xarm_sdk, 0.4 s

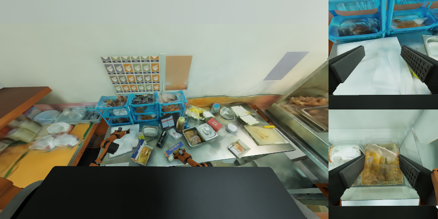R 380 -124 18, 59 36 -72, 52 -85 0, 63. L 543 386 146, 73 -1 -68, -2 -100 0, 72. Base. Camera 56 -1 961, 69 0 -73, 0 -100 1
right.set_servo_cartesian([379.7, -124.0, 17.9, -179.8, -43.7, 31.4])
right.set_gripper_position(739)
left.set_servo_cartesian([543.1, 386.4, 145.7, -179.6, -47.3, -1.3])
left.set_gripper_position(847)
base.move(0.0, 0.0, 0.0)

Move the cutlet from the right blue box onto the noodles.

right.set_servo_cartesian([374.5, -125.5, 60.2, -180.3, -43.1, 32.5])
right.set_gripper_position(261)
left.set_servo_cartesian([543.1, 386.4, 145.7, -179.6, -47.3, -1.2])
